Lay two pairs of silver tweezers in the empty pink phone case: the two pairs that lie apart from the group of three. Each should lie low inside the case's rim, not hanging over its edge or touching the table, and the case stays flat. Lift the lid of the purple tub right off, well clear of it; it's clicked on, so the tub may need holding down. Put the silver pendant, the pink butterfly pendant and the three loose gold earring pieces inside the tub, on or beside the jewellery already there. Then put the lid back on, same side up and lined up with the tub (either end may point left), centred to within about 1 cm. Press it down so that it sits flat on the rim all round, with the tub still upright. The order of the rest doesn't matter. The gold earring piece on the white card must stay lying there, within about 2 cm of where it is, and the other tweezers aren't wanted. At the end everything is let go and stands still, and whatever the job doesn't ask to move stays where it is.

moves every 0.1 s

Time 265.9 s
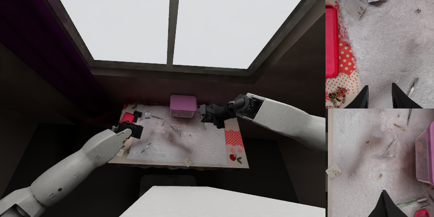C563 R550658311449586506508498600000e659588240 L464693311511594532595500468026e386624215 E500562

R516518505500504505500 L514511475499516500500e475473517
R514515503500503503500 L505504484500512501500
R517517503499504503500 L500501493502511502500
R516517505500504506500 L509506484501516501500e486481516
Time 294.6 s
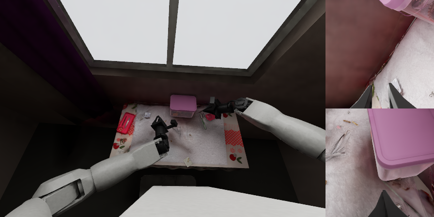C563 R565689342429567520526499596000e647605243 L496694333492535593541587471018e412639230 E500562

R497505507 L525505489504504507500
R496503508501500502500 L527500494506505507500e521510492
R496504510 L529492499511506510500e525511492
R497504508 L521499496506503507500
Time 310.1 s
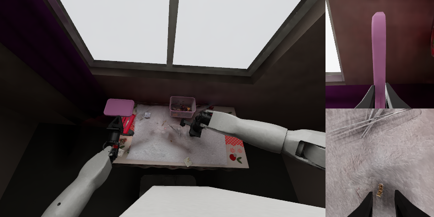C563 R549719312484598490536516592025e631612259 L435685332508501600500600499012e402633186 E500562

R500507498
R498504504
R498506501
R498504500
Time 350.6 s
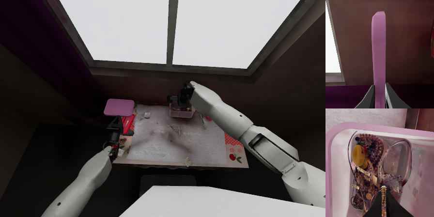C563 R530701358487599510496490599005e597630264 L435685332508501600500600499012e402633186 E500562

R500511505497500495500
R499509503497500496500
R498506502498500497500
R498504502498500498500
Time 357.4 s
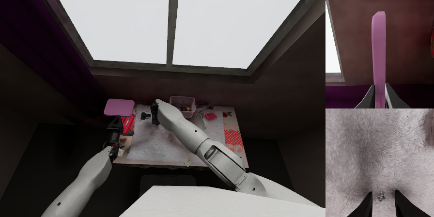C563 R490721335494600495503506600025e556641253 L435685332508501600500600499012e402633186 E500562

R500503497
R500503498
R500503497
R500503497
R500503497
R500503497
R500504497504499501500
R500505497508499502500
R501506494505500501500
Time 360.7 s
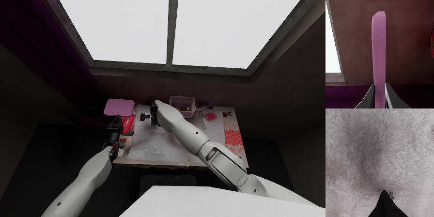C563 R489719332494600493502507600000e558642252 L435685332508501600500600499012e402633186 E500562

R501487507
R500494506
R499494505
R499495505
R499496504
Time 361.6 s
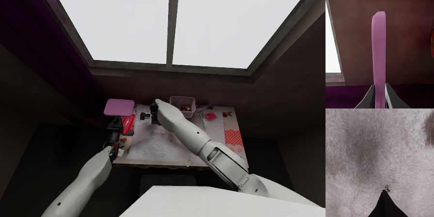C563 R490717333494600495502505600000e559642252 L435685332508501600500600499012e402633186 E500562

hold
R502499500499501499522
R505500500499502498522
R506501500498502497514
R505503498498502497500
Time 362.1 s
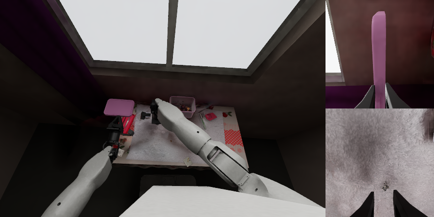C563 R491717333496600494505506600021e559641253 L435685332508501600500600499012e402633186 E500562

R504505498e493500496
R501505498e491501494
R498506496
R496508493
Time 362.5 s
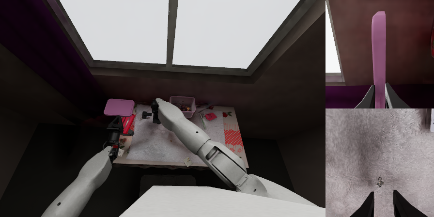C563 R493718335498600495506505600021e558641252 L435685332508501600500600499012e402633186 E500562

R498505495
R499502497
R499500498
R499500498
R499500498
R499500498
R499500498
R499500498
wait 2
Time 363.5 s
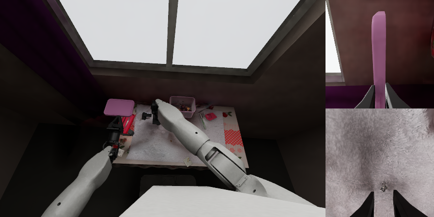C563 R493719333498600494505506600021e557642252 L435685332508501600500600499012e402633186 E500562

hold
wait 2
R500502500
R500504500
R499505500
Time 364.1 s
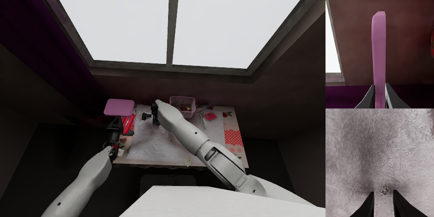C563 R493721333498600494505506600021e556642252 L435685332508501600500600499012e402633186 E500562

R500504500
R500503501
R500503500
R500503501
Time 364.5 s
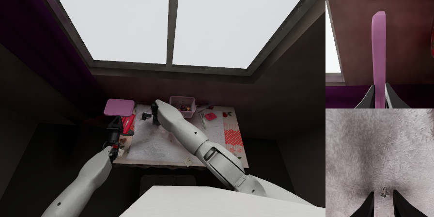C563 R492721333498600493506507600021e556641252 L435685332508501600500600499012e402633186 E500562

R501502501
R501502501
R501502501
R501502501
R501502501
R501502501
R501502501
R501503501502500499500
R501504501503500499500
R501504501503500499500
R501504501
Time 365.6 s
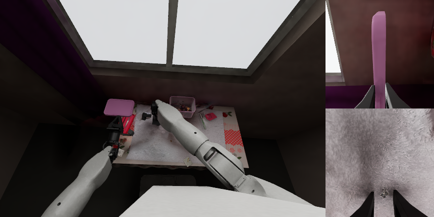C563 R492721333498600494506507600021e555642251 L435685332508501600500600499012e402633186 E500562

R501503501
R501503501
R501503500
R501503500
R501504500
R501503500
R501503500
R501504500502499500486
R501504501502499500486
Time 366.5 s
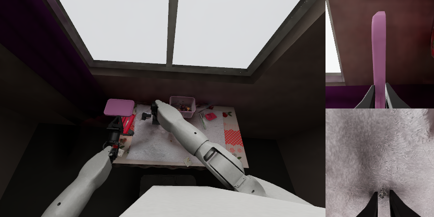C563 R492721334498600495506505600013e555642251 L435685332508501600500600499012e402633186 E500562

R502504498501499499494
R501504496e499501496
R501502496
R502503496
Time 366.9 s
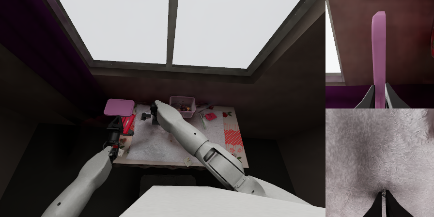C563 R492721334498600497505503600005e555642251 L435685332508501600500600499012e402633186 E500562

R502503496
R503503497
R503503497
R502502497
R501502497
R501501498
R501500497
R501498497
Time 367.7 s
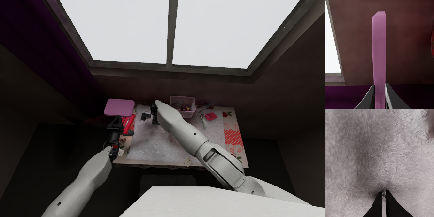C563 R492721334498600497505504600005e555642251 L435685332508501600500600499012e402633186 E500562

R500496498
R501495499
R501491501
R501488502
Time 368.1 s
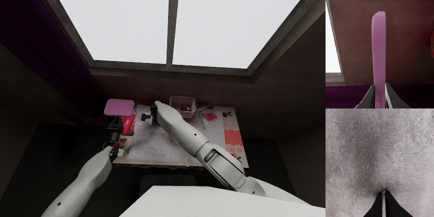C563 R492721332498600495505506600004e556642250 L435685332508501600500600499012e402633186 E500562

R501484504
R501481505e501500498
R501485506e499500498
R499492504
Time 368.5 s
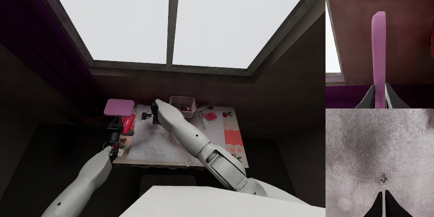C563 R493717333499600495506505600004e557643249 L435685332508501600500600499012e402633186 E500562

R498495503
R498496503
R498495504
R498495503
R499497502
R499498501
R499498501
R499498500
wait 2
R501501499499500500519
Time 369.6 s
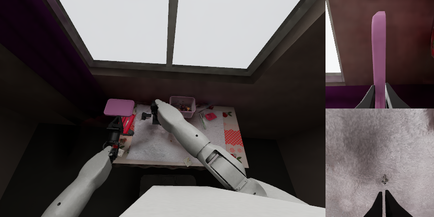C563 R493717332499600495505505600008e557643249 L435685332508501600500600499012e402633186 E500562

R502503497499500500519
R502504498499500500511
R502506498
R501507499
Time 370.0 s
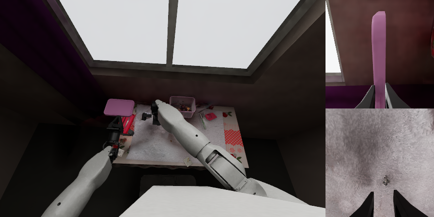C563 R493718332499600495505505600022e557643249 L435685332508501600500600499012e402633186 E500562

R500506499
R499503499e494500495
Re495500496
hold
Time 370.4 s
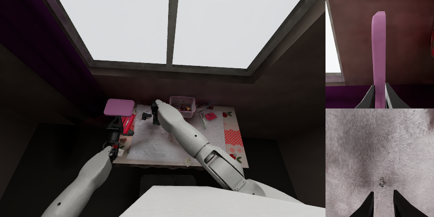C563 R493719333499600495505505600022e555643248 L435685332508501600500600499012e402633186 E500562

R500501497
R501501498
R500501498
hold
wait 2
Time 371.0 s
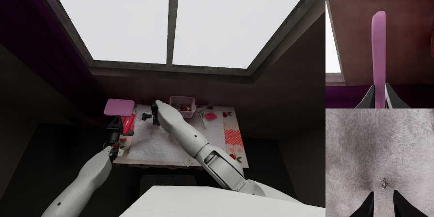C563 R493719332499600495505505600022e555643248 L435685332508501600500600499012e402633186 E500562

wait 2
R499500500
R498502500
R498504501
R498505501
R499503501
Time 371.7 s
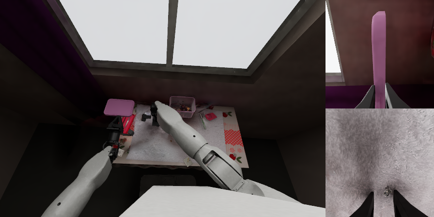C563 R492721332499600494505506600022e554643248 L435685332508501600500600499012e402633186 E500562

R500502502
hold
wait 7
R500501500
R501501498
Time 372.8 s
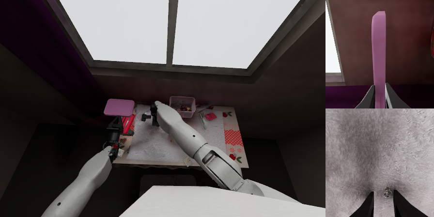C563 R492721332499600494505506600022e553643248 L435685332508501600500600499012e402633186 E500562

R502501496
R502501494
R502502492
R503502492
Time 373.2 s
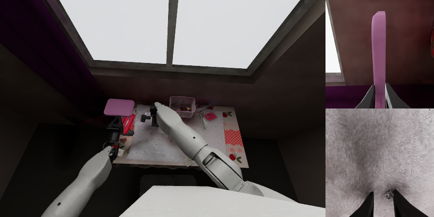C563 R491721330498600495505505600022e553643247 L435685332508501600500600499012e402633186 E500562

R504502494
R504501496
R503500499
R503501499
R503501499
R502500499
R502500499
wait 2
R501501501
R501503501
R501502501
R501502501
R501502501
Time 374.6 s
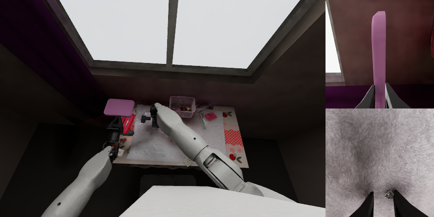C563 R492721329498600495505506600022e554644246 L435685332508501600500600499012e402633186 E500562

R501502501
R501502501
R501502501
R501502501
R501502501
R502503501501501500486
R502503501500501500486
R501504499500500500494
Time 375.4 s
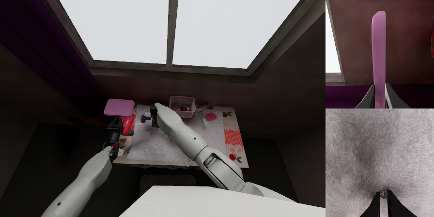C563 R491721329497600493506507600009e554644246 L435685332508501600500600499012e402633186 E500562

R501503502
R501503503
R501503503
R501503503
R501503503
R501503503
R501503503
R501503503
R501503503
R501501503
R501499502
R501497503
R501495503
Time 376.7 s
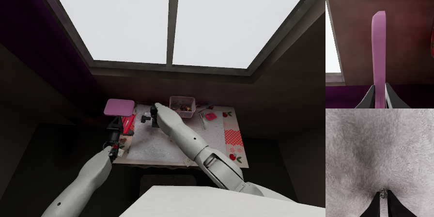C563 R492721329497600494506507600009e554644246 L435685332508501600500600499012e402633186 E500562

R501492502
R501489502
R500484502
R498479503
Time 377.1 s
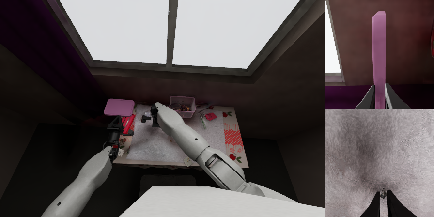C563 R493719328498600494506507600009e556644246 L435685332508501600500600499012e402633186 E500562

R498484504
R499491504e497499498
R499495503e496499498
R498496503
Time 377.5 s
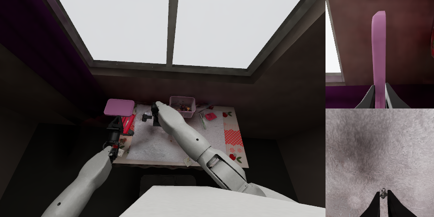C563 R494717329499600495506505600009e557644245 L435685332508501600500600499012e402633186 E500562

R496496501
R495495501
R496496502
R498497502
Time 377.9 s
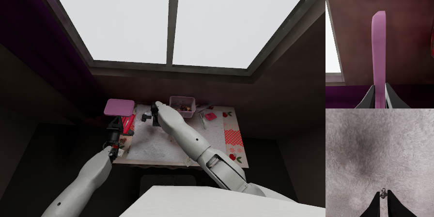C563 R493716329499600494506506600009e557644245 L435685332508501600500600499012e402633186 E500562

R499498501
hold
hold
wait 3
R506479505502499501500
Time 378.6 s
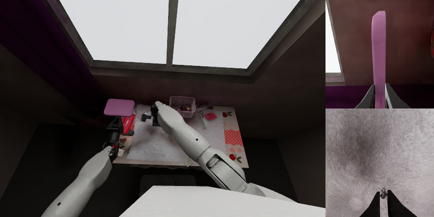C563 R493716329498600494506506600009e556644245 L435685332508501600500600499012e402633186 E500562

R512459511503499502500
R524453522507499504500
R536459532509499505500
R542465532509499505500
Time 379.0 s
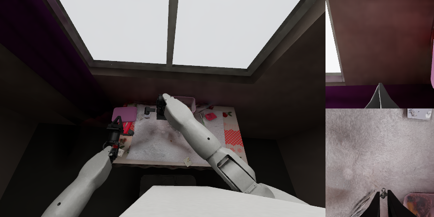C563 R500698336491600503502497600009e567645246 L435685332508501600500600499000e402633186 E500562

R540468529508498505500
R535478526507498504500
R532486525505498504500
R530492522504498503500
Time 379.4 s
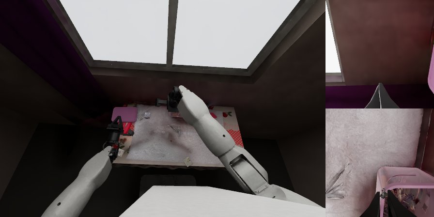C563 R513690346484598511499489599009e576644247 L435685332508501600500600499000e402633186 E500562

R530496523503499503500
R531499524503499503500
R532500525503499503500
R527514519500499498500
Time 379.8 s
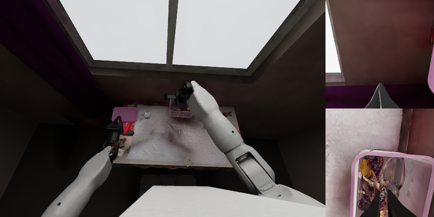C563 R525690355480597515498485599009e581642249 L435685332508501600500600499000e402633186 E500562

R520525514497499494500
R512525509496499494500
R503520504496499495500
R500516503497500495500
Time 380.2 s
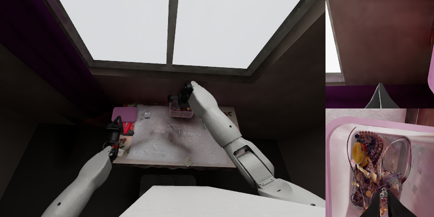C563 R530700358488599509496491599009e580640253 L435685332508501600500600499000e402633186 E500562

R498513502498500495500
R499511501498500496500
R500510501498500497500
R501507502498500498500
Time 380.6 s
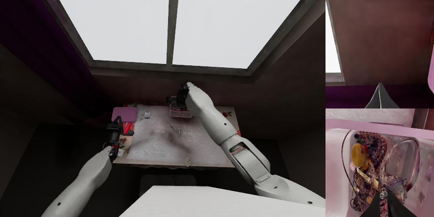C563 R530705358492600505496494600009e577639256 L435685332508501600500600499000e402633186 E500562

R500506502499500498500
R499506501499500498500
R499506501499500498500
R500506501499500497500
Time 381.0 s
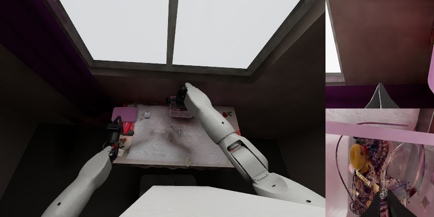C563 R530708358495600503495497600009e576639257 L435685332508501600500600499000e402633186 E500562

R500502501
hold
hold
hold
hold
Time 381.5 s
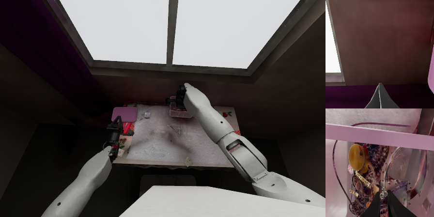C563 R530709358496600503495497600009e575639258 L435685332508501600500600499000e402633186 E500562

R500499501500500500513 L500499500499500476536
R500499501500500500513 L499499500498500453536
R499487500501500503508 L500500498497499445526
R499477499503500505500 L507505495496500445507
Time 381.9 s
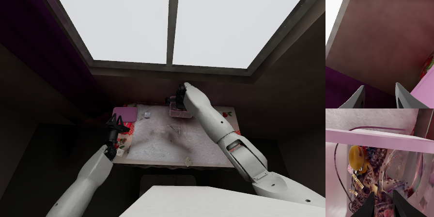C563 R530708358496600504495496600021e575639258 L433682333508498600551586497034e407635184 E500562

R500470498504500506500 L506505495496500450500
R506483499502501503500 L503501497498500467500
R506486496501501503500 L502500499498500470500
R503492496 L502501499498501475500
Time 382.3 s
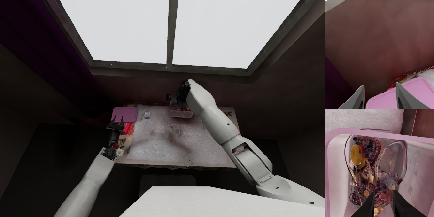C563 R529697359489599509495490599021e579640255 L434684332508500600592539492035e413638181 E500562

R501485496502500503500 L500499499499499471500
R503489498 L503500498499500475500
R503483498502501503500 L502501498498499471500
R503489498 L503500498499501475500
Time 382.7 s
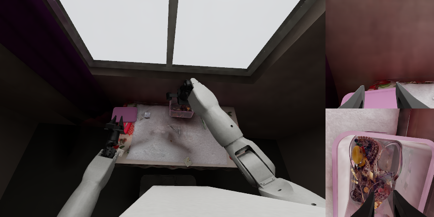C563 R528691358486598512496487599021e582640253 L434684332508500600600500492035e416639180 E500562

R503484497501500504500e515498497 L500499499499500471500
R502489498501500503500e513497499 L502500499499501474500
R507483500503500502500 L500501499498499470500
R504489500 L503501498498500475500
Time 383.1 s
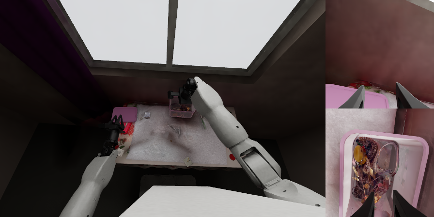C563 R529686358482597514496485599021e586640252 L433683333508498600591460492035e420640179 E500562

R504485498503500503500 L502501498497499469500
R505491498502500503500 L503500498499501474500
R508488497503499504500 L502499499499499468500
R507492498502499502500 L503500499499500475500
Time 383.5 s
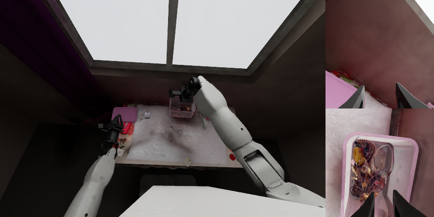C563 R530681357477596518496481598021e588640250 L433683333507499600567426494035e424641178 E500562

R513496497504498502500 L488505496497503483500
R517499496506497503500 L477508493496509487500
R517501494504498502500e519499488 L471507494497506492500
R512504495e513498495 L470506495497506493500
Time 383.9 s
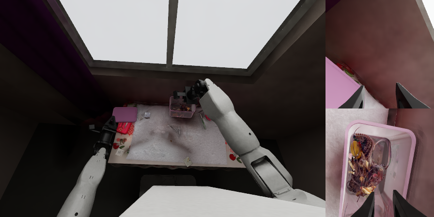C563 R535681356474594523493475597021e593641245 L425686331516501599553415493035e421640178 E500562

R504502498 L474507494497509488500
L478506495497506491500
L472507496497506492500
L471507496497509487500
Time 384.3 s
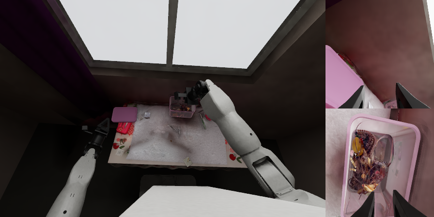C563 R535681356475594523493475597021e594641245 L416690328528503596537407492035e415638180 E500562

L477508497497506492500
L478510499497506493500
L481514499497509487500
L483529500496508487500
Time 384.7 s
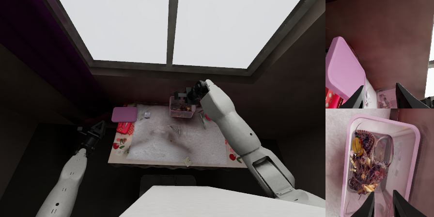C563 R535681356475594523493475597021e594641245 L408697327539503592521402494035e410637187 E500562

L487533502497507490500
L493530505497506491500
L496516505498503495500
L498511505499502496500
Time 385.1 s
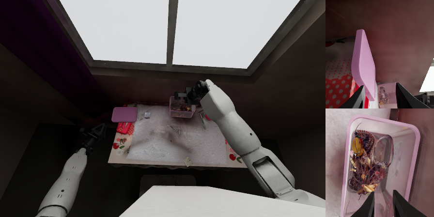C563 R535681356475594523493475597021e594641245 L406707327546502589510401497035e409639199 E500562

L502513503500503495500
L501519501499503496500
L502511504500502496500
L501508505499501497500
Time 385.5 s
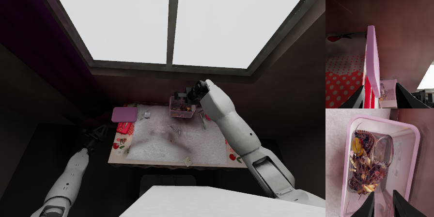C563 R535681356475594523493475597021e594641245 L406713327549501587505400498035e410640205 E500562

L501506503500501498500
L502506501500501498500
L502507501499502497500
L502506502500502497500
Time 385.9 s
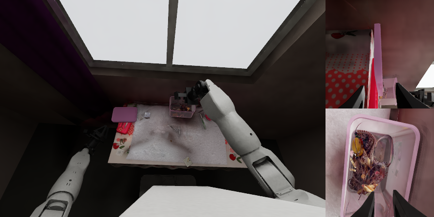C563 R535681356475594523493475597021e594641245 L406717327551500586502400499035e411641210 E500562

L502505503
L502501503
L503500502
L502499500
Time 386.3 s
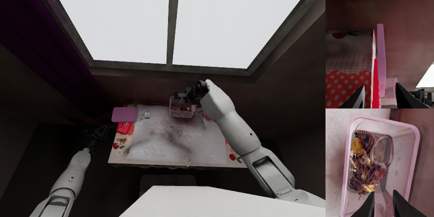C563 R535681356475594523493475597021e594641245 L406718328551500586501400499035e412641213 E500562

L502499500
L502499501
L501499500
L501498501
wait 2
L506498505
